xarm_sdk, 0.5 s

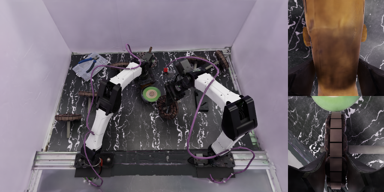R 271 -88 133, 4 57 -82, 55 -70 -46, 29. L 442 36 34, 31 -1 -95, 31 -94 11, 65. Camera -175 19 951, 51 3 -86, 0 -100 -3
right.set_servo_cartesian([270.9, -87.8, 133.1, -150.8, -20.2, 27.1])
right.set_gripper_position(287)
left.set_servo_cartesian([441.9, 36.2, 34.3, 173.4, -17.1, 20.4])
left.set_gripper_position(637)

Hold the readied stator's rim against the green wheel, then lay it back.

right.set_servo_cartesian([276.3, -79.5, 131.4, -148.4, -21.4, 27.4])
right.set_gripper_position(0)
left.set_servo_cartesian([444.1, 34.3, 30.3, 172.9, -17.0, 20.6])
left.set_gripper_position(233)
